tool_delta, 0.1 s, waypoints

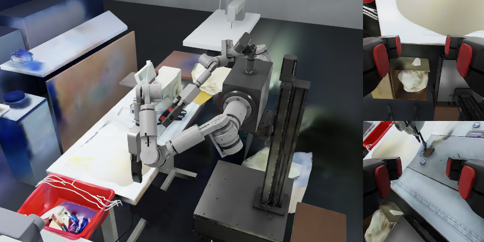R -108 1152 1673, -67 60 -43, -22 40 89, 106. L -189 1153 1245, -1 100 1, 39 0 92, 106. Camera 1363, 0 56 83, 100 0 0

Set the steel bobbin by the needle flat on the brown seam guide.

R525480535507522487500 L501500498500500500500
